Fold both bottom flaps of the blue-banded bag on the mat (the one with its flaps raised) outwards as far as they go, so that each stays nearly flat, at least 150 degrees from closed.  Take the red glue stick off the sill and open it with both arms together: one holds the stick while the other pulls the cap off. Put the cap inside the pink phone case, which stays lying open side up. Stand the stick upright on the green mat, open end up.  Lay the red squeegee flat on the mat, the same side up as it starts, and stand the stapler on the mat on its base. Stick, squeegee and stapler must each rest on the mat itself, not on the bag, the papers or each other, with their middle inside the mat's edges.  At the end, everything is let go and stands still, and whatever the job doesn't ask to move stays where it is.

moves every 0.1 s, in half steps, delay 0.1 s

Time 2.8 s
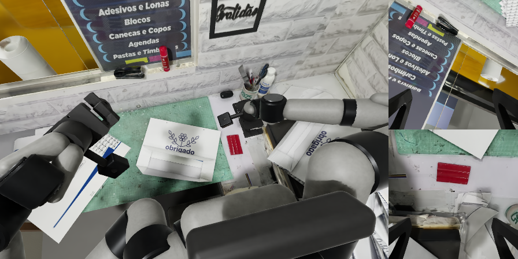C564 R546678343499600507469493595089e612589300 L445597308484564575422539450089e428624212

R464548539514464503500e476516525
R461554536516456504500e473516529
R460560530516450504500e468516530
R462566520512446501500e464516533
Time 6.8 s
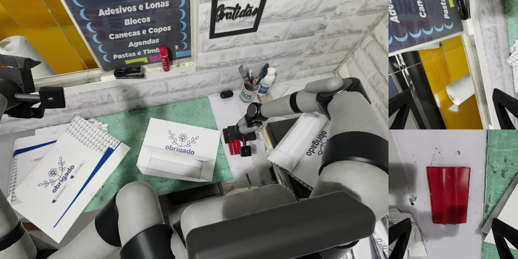C564 R550721345500600501401500486089e584596318 L405603338501562579491578439089e422631232

L475544572496488472500e494502550
L483546574495488476500e496500552
L494548577495488478500e498498553
L508550578492490480500e500496553
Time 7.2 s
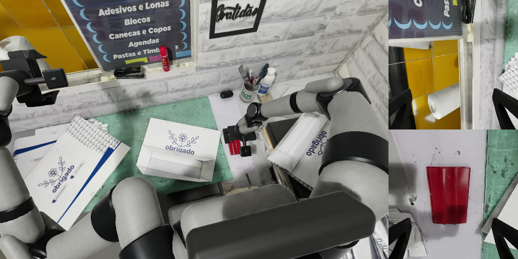C564 R550721345500600501401500486089e584596318 L401615353506565576512575435089e421631242

L519550576490492483500e501494556
L528548574489494487500e502490554
L537548570490494491500e504488552
L544546566489494495500e505486550
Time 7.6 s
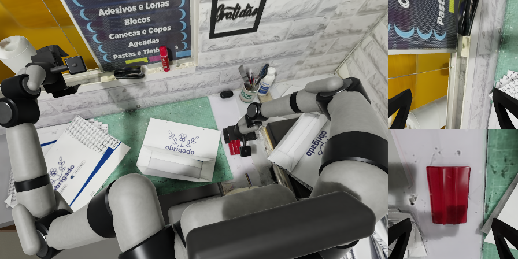C564 R550721345500600501401500486089e584596318 L407630370511572569525565428089e421630253

L551546561488498499500e507484549
L553542556487498501500e507482547
L552538549488498506500e508480545
L555534544490500508500e509480541
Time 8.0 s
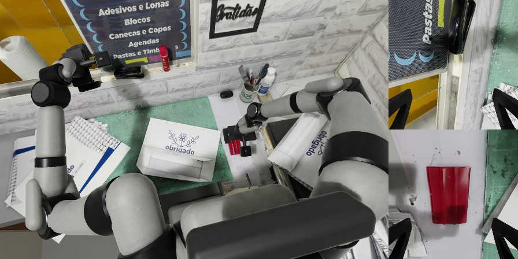C564 R550721345500600501401500486089e584596318 L418642381510579560526556422089e422626262

L553530537491500510500e509478539
L550526532493500513500e510478535
L545524527493500513500e511480533
L540520524495500513500e511480531
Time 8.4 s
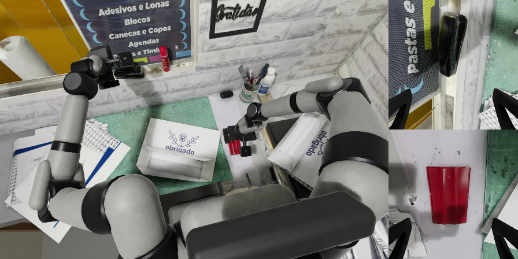C564 R550721345500600501401500486089e584596318 L429650386504584554521552417089e424623269

L535516518495502513500e510480527
L531512516497502514500e509482523
L526510512499500514500e508484520
L522508509499502512500e507486516
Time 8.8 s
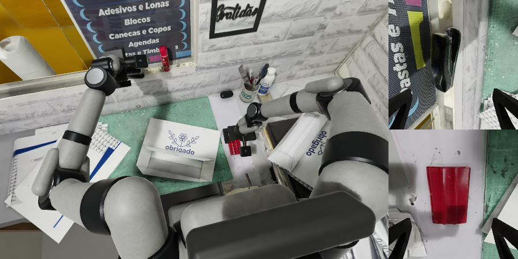C564 R550721345500600501401500486089e584596318 L435654389498586551516550415089e426620274

L517504508498502510500e507488514
L508500508501500506500e506492512
L505498505e503496507
Le501498502
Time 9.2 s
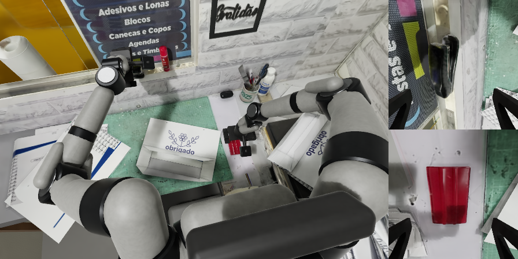C564 R550721345500600501401500486089e584596318 L438655390494587550513550414089e427618276

hold
hold
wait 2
R501510502500500500491 L486504515500500502460
R503520503500502500491 L472510530500500502460
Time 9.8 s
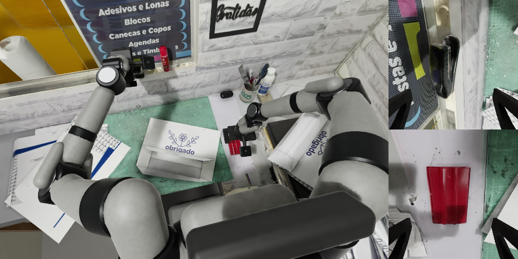C564 R550721345500600501401500486085e583597319 L437656391493586550513550415075e428618277

R503526503500502500495 L466510539500500502475
R502528499 L468502542502500500495
R500526502 L474498539
R497522503 L482502535
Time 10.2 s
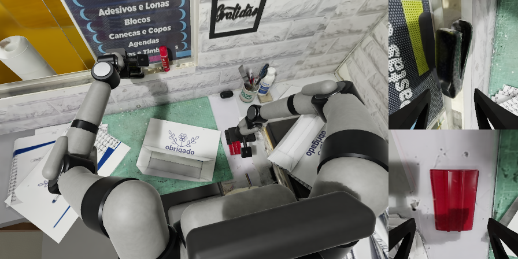C564 R552726345501600501401501486080e582601319 L429659398491587549513550414048e431618282

R496522501 L492512527
R495522503 L496516524
R495522503 L501522515
R494520501 L503528507
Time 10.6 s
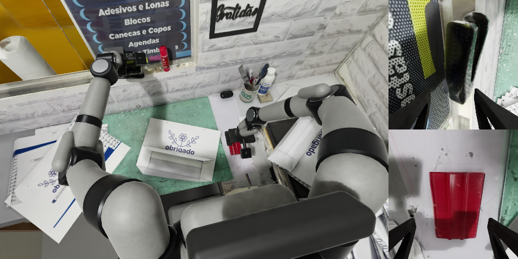C564 R552730346501600501401501486080e581604319 L428663401491587549513550414048e434618286

R494518499 L501532502
R496514501 L502532500
R495512503 L500530498
R495506503 L502516499
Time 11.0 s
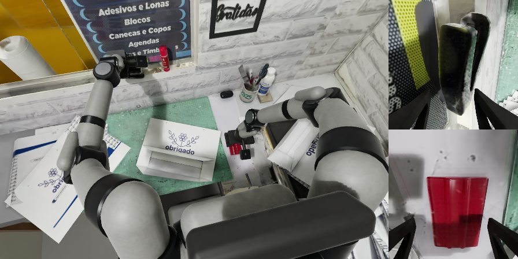C564 R552733345501600500401501486080e580607319 L428668402491586550513551415048e436620287

R494506501 L502512500
R493506503 L502514500
R493508503 L502516499
R496506501 L502516499
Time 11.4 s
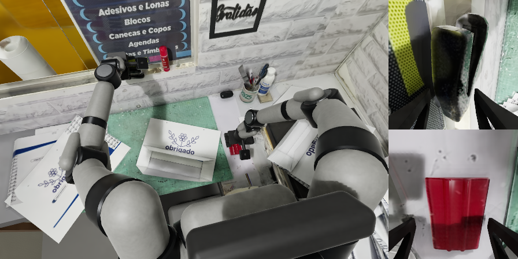C564 R552734345501600500401501486080e580608319 L428669402491586550513551415048e436620287

R496506501 L500516500
R496506501 L502516500
R495506503 L502512499
R493504503 L500506498
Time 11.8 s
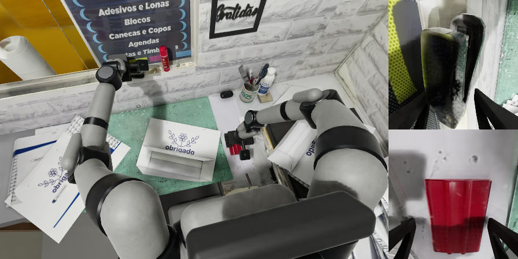C564 R552735345501600500401501486080e580608319 L428672402491586550512551415048e437621287

R495502503 L500504500
R496500501
R496500501
hold
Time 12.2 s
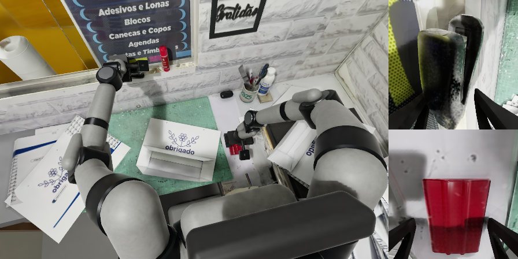C564 R552735346501600501401501486080e579609319 L428672402491586550512551415048e437621287

hold
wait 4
R500504500
R500506500
R500508500
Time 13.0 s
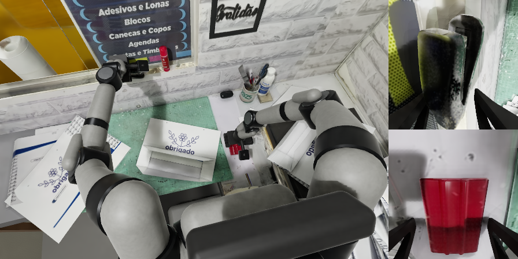C564 R552735346500600501401501487080e579609319 L428672402492586550512551415048e437622287

R498508500
R498506501
R498506501
R498504501
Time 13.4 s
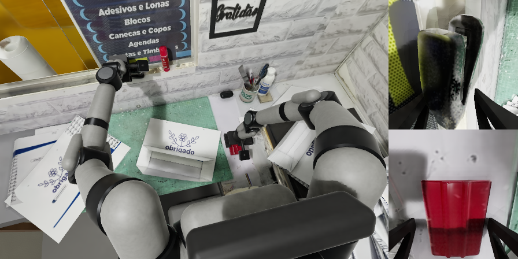C564 R552736345501600500401501487080e579610319 L428672402492586550512551415048e437622287

R498504501
R498502501
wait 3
R498500501
hold
R498500501500500500495 L500500500500500502495
R500500502500500498495 L500500500500500502495
R498500501500500498492 L502500500500500500492
R500500500500500498492 L500498500500500500492
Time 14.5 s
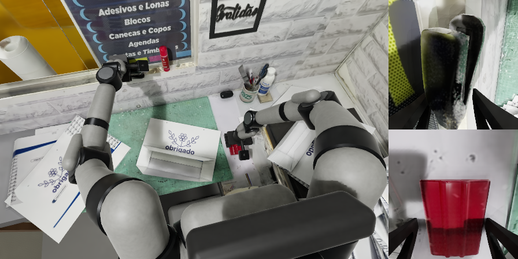C564 R552736346501600500401501487073e579610319 L428672402491586550512551415043e437622287

R500500500500498498492 L500500500498500500492
R500500500500500498492 L500498500500500500492
R500500498500500498492 L502498500500500500492
R502500500500500498493 L502500499500500500492
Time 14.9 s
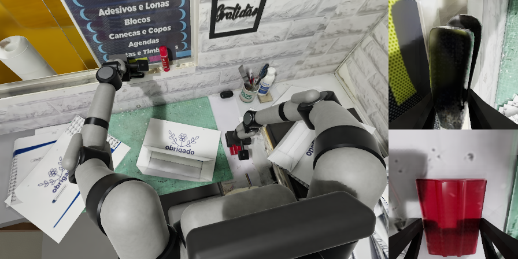C564 R551736346501600501401501487062e579610319 L428672403491586550512551415033e437621287

R504500501500500500495 L500502498500500500492
R502500500500500500495 L500502498500500500495
R500500500500500500506 L502502499500500500495
L502502500500500500506
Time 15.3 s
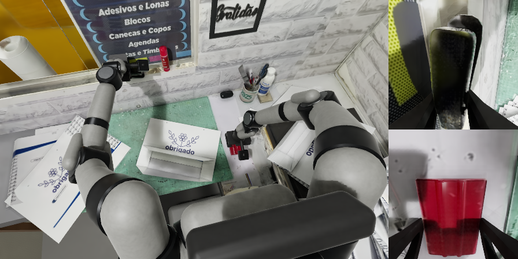C564 R551736346501600501401501487062e579610319 L428672403491586551512551415031e437622287

hold
hold
R500486500 L502492490
R500472502500504500500 L504484482
R495458511501518502500 L503482472
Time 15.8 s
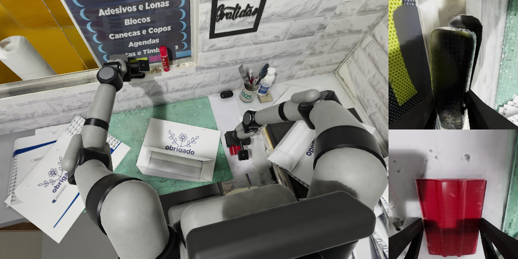C564 R550735345500600500401500486062e579609319 L429672402491586550512551415031e436622286

R501452521504530501500 L495480468498498500500
R499452520503534503500 L496486454496496499500
R488452524503534505500 L497492444
R485458527503534503500 L494500447496498499500
